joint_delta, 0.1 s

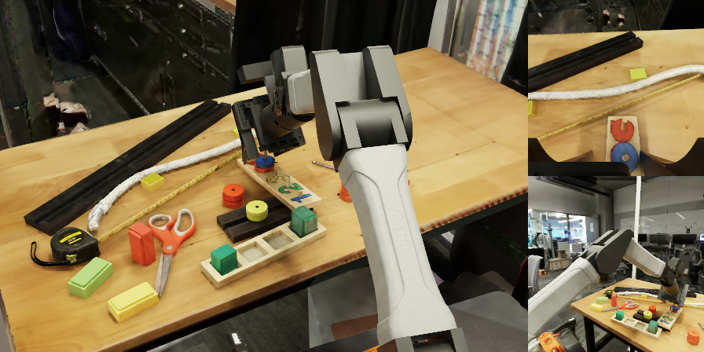R joints -7 147 115 -11 -16 -10, 629 -39 51, 74 18 -65, 20 -98 -5, 62. Camera -289 263 669, 78 -26 -57, -32 -95 0

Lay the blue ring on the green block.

R492513510503493497501
